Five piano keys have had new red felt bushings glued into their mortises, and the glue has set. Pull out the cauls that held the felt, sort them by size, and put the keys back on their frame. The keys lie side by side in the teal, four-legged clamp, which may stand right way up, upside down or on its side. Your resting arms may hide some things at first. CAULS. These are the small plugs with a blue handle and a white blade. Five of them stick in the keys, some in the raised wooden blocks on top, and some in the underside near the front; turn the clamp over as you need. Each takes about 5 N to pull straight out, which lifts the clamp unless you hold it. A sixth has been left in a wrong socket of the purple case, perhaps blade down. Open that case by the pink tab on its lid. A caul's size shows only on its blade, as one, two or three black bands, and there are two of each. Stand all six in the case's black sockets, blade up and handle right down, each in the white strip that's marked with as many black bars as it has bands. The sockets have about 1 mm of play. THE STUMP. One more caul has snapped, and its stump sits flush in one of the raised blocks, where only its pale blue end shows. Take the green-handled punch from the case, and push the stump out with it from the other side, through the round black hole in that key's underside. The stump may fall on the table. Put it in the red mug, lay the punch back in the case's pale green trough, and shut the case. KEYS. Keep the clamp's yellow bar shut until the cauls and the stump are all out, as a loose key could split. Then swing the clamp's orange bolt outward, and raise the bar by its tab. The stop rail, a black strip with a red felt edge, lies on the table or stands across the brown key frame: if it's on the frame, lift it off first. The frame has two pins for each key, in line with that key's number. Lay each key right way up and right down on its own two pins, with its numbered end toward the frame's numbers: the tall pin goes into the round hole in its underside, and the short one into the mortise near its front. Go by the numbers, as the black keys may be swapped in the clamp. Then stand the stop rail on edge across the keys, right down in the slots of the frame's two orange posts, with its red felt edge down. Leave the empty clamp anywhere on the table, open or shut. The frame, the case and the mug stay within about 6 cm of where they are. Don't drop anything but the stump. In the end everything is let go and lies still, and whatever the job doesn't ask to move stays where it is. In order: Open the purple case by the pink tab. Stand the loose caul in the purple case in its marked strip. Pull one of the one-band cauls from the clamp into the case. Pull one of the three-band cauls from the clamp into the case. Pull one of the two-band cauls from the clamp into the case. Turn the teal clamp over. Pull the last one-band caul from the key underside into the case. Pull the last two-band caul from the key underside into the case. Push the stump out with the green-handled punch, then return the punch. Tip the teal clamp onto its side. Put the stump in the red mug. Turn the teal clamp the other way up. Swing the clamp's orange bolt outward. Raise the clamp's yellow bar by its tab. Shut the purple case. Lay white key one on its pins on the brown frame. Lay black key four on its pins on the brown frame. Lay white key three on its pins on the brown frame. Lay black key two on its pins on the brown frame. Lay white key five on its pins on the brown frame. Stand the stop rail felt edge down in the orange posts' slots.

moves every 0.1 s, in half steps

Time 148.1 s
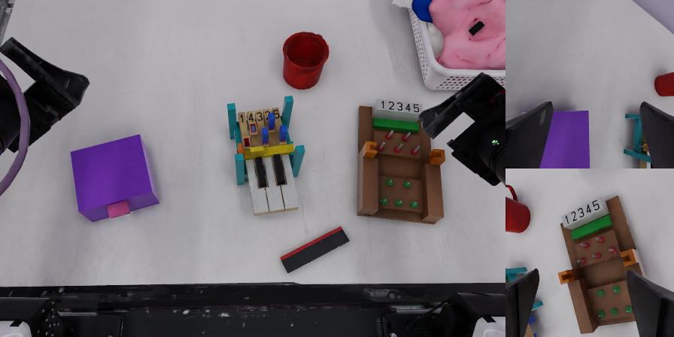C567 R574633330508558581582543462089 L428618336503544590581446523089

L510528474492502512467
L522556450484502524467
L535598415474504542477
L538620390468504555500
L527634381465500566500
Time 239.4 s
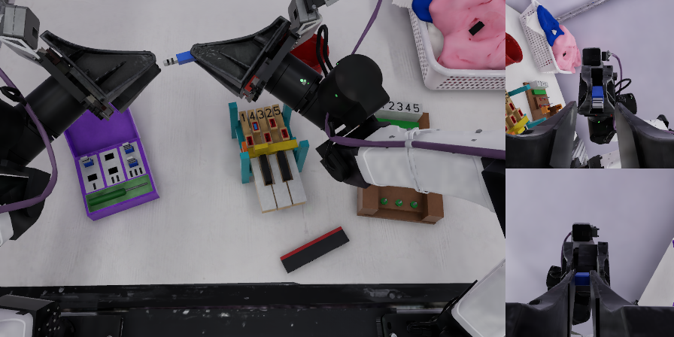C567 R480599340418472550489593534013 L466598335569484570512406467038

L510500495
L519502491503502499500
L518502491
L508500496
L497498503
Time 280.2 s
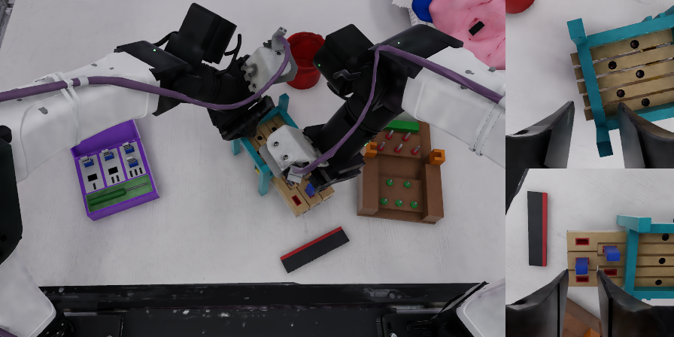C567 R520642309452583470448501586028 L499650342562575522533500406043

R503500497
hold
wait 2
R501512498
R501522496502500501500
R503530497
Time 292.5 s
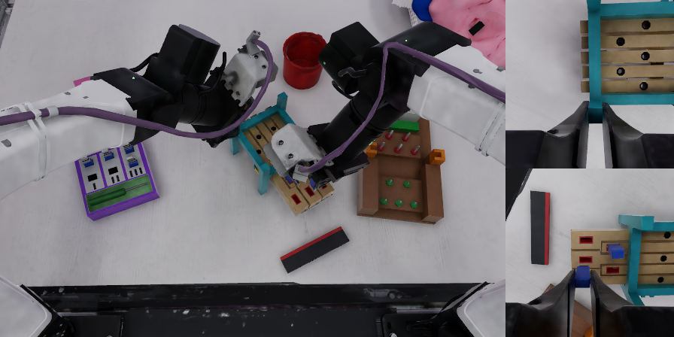C567 R520641309452582470448500586013 L492650339555575536554500416012

R499504502
hold
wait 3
L504498499501502498533
L504498499501502498533
L503500499499502497529
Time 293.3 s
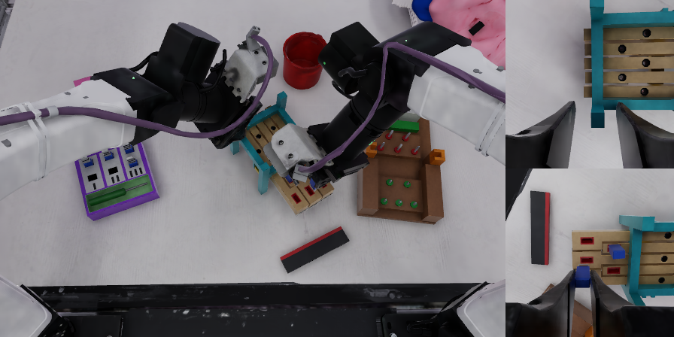C567 R520641309452582470448500586013 L493648340557573539555501416042

L495508490
L492510485492502504500
L494512486494502505500
L492512485494502505500
R499478497 L485474487494502505500
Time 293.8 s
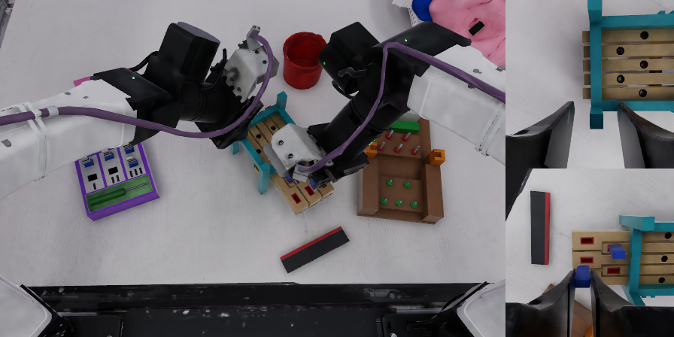C567 R520641309452582470448501586013 L493649340557573537554500416043

R499454497 L479438487494502505500
R508422502497502503490 L454424492502502494500
R521402500495502503490 L430418501514502483500
R500408506469518518490 L401422501516494461494
R476420516446532531490 L387436492511492445494
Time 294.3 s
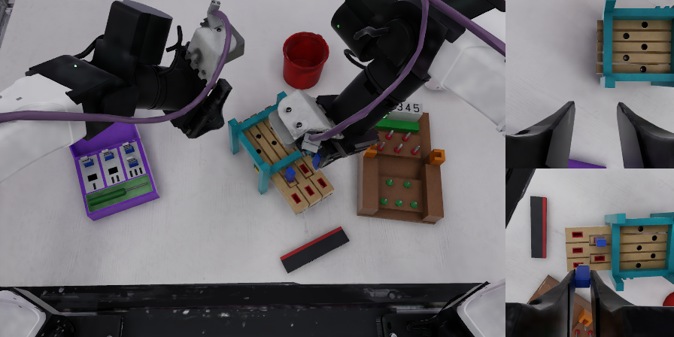C567 R520628312448581472450497586013 L484637339561568540556498417042

R445438527425544546490 L423434486500488425500
R427446527414548553490 L463416491493486410500
R414436528411552558490 L498402487487486400500
R408424532411554562490 L507396483483486394500
R405416544415558566490 L501392484480484391500
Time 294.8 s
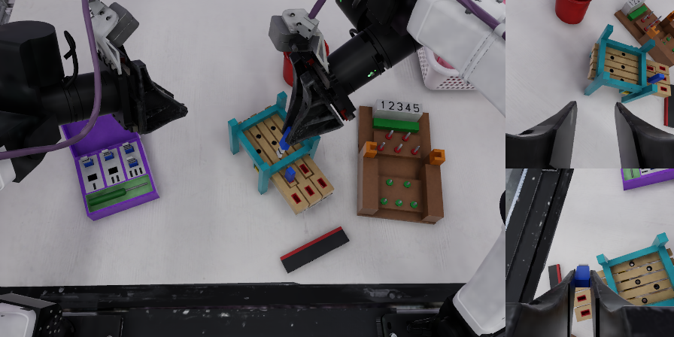C567 R507620320417542463476533591013 L470624337581532550559460430038

R404416554416558568490 L494384486480480391500
R406416559418556569490 L491376489482478390500
R400392571420562574490 L487368488484476390500
R390370579415568584490 L485374489489478402500
R379358579401578595490 L479384493491478414500
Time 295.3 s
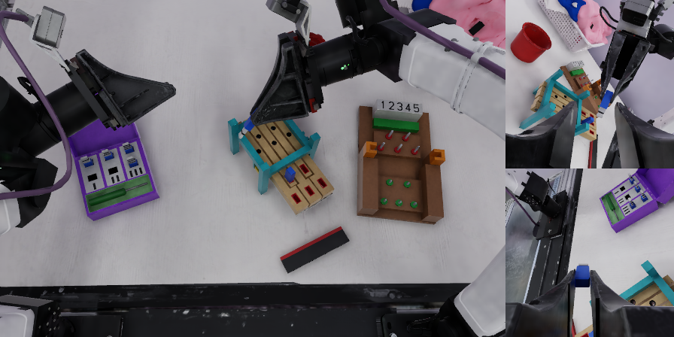C567 R496621329404518477491557582013 L469608334580492559531421447038

R379350571397580602490 L479414500496482438500
R375342564391584608490 L482446503498486460500
R390348550400576605490 L486472506501490477500
R411354537407568603490 L489490507500490487500
R433356525419558598490 L491502508498492493500
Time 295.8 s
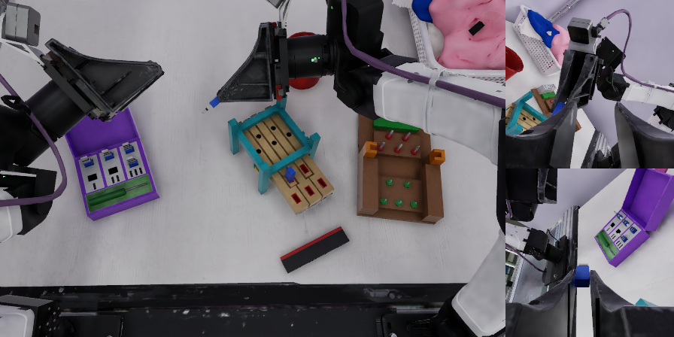C567 R484619337400506497502573568013 L467599334574476562517416448038

R458356514435548593490 L493508508497492495500
R477362505453536584490 L493510508497492497500
R493376502470528570490 L496508507499494497500
R505400506486520552490 L496506505
R510426509496516534490 L499504502
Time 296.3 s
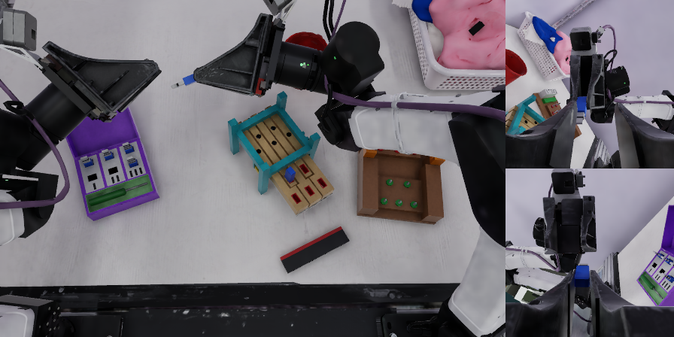C567 R479608337403480512488586549013 L466600335571475566517415450038

R509450511501514523490
R507466511501514517490
R505474512502514513490
R505482512503512511490
R501486509502510507490
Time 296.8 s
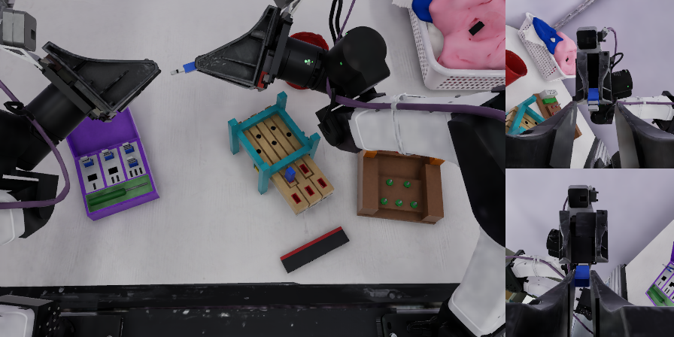C567 R480602339406471517483585549013 L466600335571475566517415450038

R501492504503506505490
hold
hold
hold
hold
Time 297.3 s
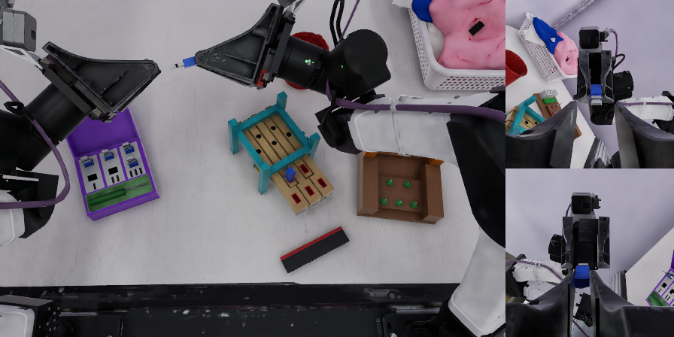C567 R480601339407469519482585550013 L466600335571475566517415450038

hold
L515504498
R498504499 L526506498
L528506498
L515506505
L501504509499494502500
L497504510499494502500
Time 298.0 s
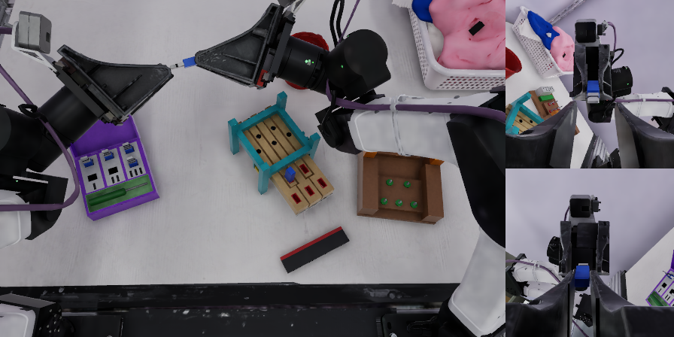C567 R480601339407469519482584551013 L470600334573475564516415449038

L498502508
L505502510
L512502510
L517502512
L515500513
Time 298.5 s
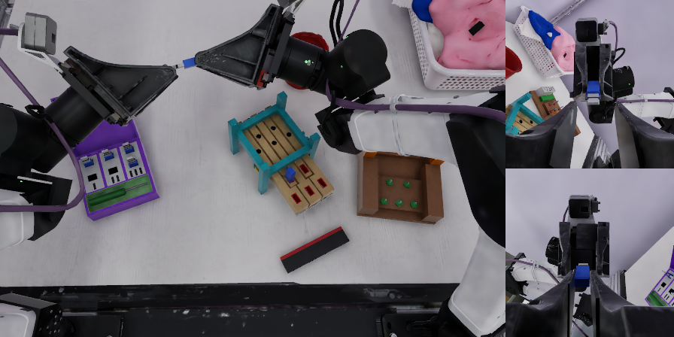C567 R480601339407470519483585551013 L472601334573476564517415450038

L512498514
L512492516
L516488516
L512486516
L508482515
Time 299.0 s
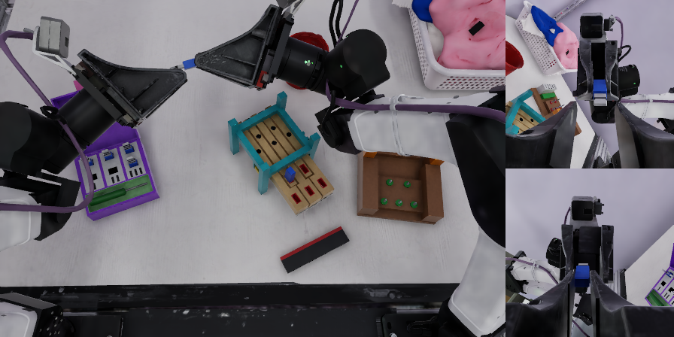C567 R480602339406470519483585550013 L474604334573478565518414452038

L502478515506496500500
L502474513506498500500
L503474511506498500500
L503474511506498500500
L501478509506498500500
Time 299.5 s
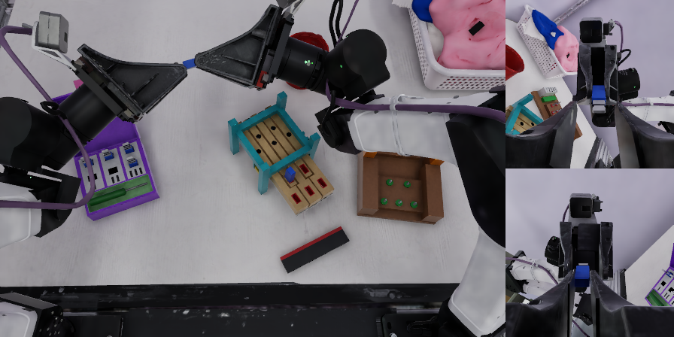C567 R480602339406470519483585550013 L474602336572477566518415451038

L501486504
L499496502
hold
hold
hold
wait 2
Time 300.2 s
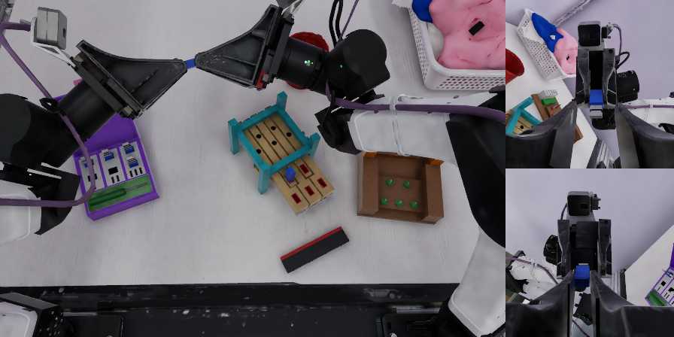C567 R480602339406470519483585550013 L474601336571477566519415450038

L501498498501500498462
L501498498501500498462
L501498498501500498476
L501498498500502500488
L501498498500502500488
L501498498500502500488
R500498500500500500527
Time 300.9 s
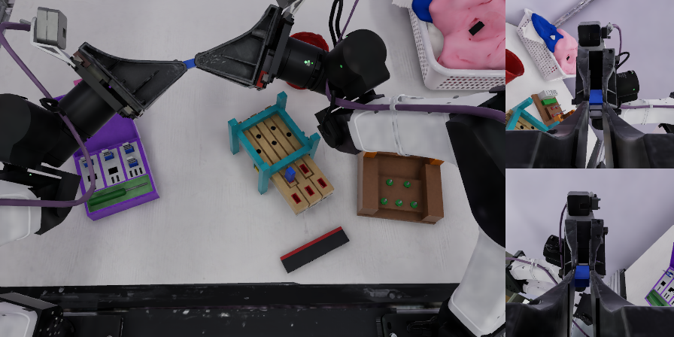C567 R480602339406470519483585550013 L474601336571477566519415450013

R500498500500500500527
R500498500500500500525
hold
hold
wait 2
R515498505 L483500495
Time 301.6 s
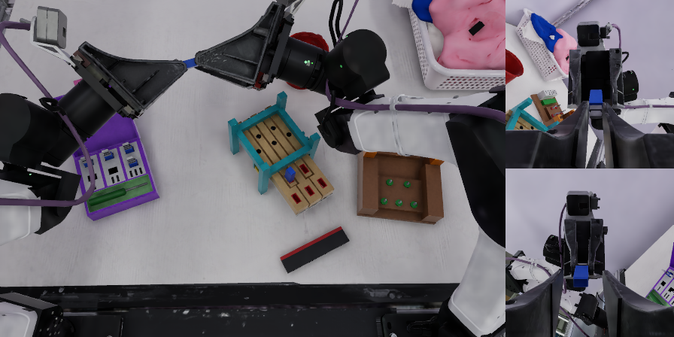C567 R480602339406470519483585550039 L475601336572477566518416450013

R531498510 L468500490
R544498514 L447500481
R553496517 L429502474
R556512501519488487489 L424534468481492519490
R555526477539472475489 L429566465464484541490
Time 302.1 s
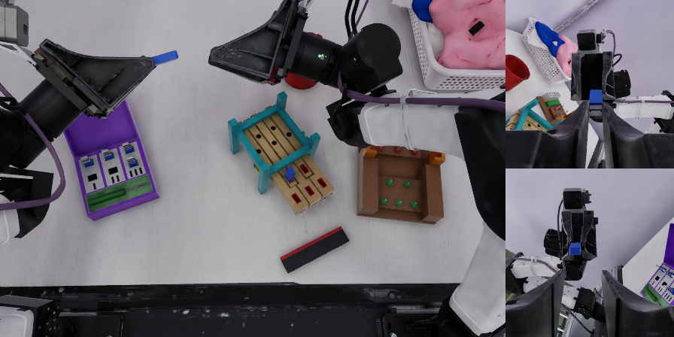C567 R484602341406472518484585550037 L465598335570475567520417448013

R554544454561456458491 L429598467444476564490
R554552441577446449500 L424630474427470580490
R556558434585440443500 L412658485413464592490
R559558431585436443500 L397682482399458601490
R553546437566448458500 L410664474414464586490
